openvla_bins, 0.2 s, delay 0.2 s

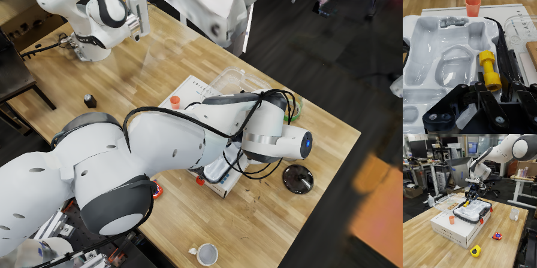R 78 -21 938, -55 -15 82, 67 -66 34, 31. Camera 1001, 1 -45 -89

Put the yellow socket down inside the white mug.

128 121 114 128 128 128 0
